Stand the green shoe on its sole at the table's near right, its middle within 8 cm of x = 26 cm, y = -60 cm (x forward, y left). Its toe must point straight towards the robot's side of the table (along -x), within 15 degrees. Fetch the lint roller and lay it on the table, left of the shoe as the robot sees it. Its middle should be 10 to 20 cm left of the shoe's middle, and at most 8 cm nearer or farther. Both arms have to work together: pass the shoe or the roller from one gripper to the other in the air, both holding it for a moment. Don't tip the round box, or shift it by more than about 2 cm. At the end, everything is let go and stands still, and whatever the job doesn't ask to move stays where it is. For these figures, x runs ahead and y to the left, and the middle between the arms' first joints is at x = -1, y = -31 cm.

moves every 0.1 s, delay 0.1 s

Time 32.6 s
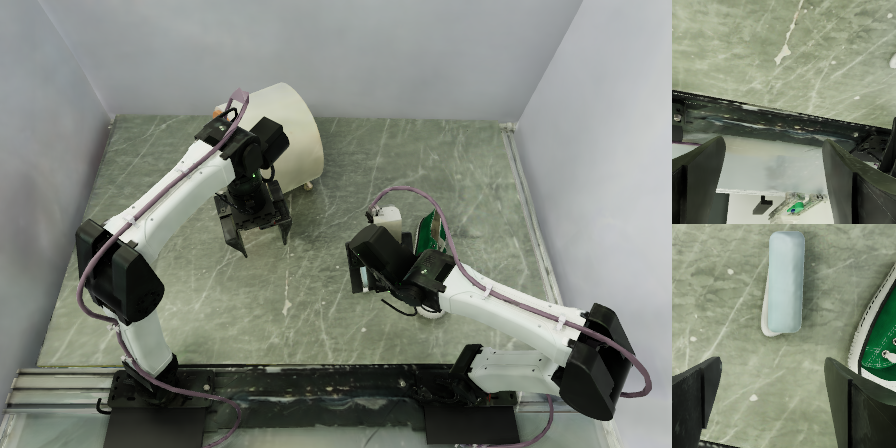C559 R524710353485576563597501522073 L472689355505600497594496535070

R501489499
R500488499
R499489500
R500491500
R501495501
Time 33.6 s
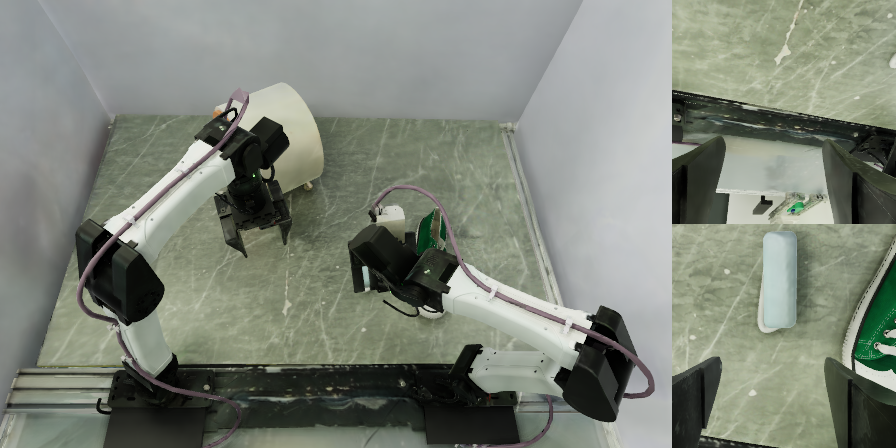C559 R525707352487575565598500520073 L472689355505600497594496535070

hold
hold
hold
hold
hold
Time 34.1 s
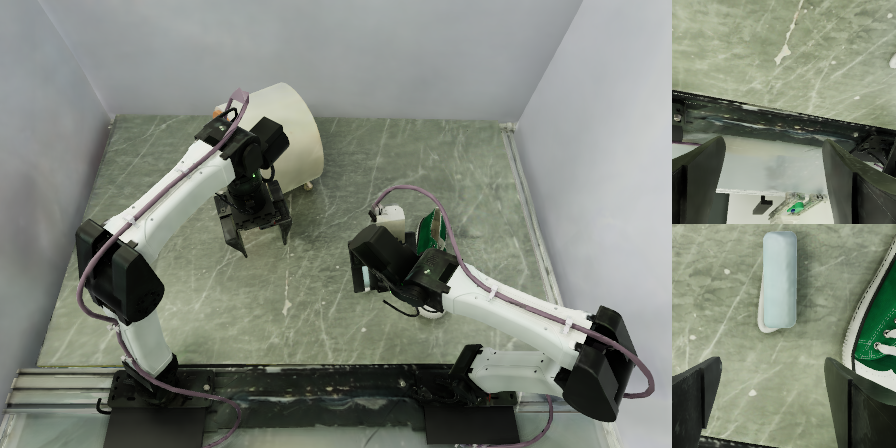C559 R525707352487575565598500520073 L472689355505600497594496535070

hold
hold
hold
hold
hold
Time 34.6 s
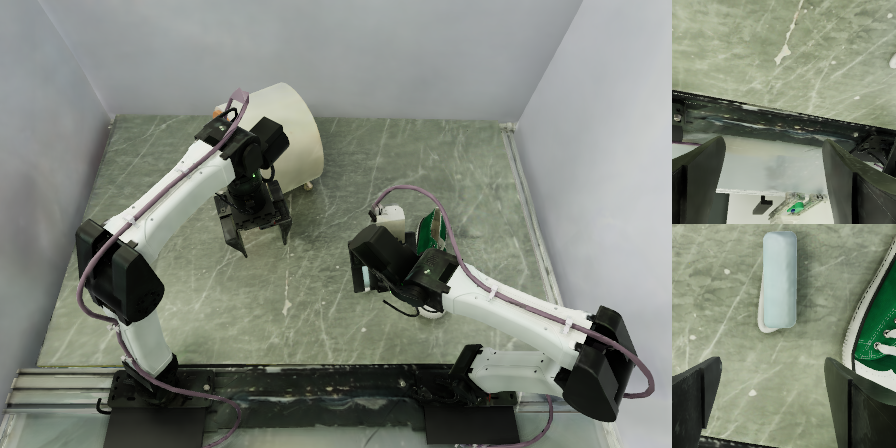C559 R525707352487575565598500520073 L472689355505600497594496535070

done
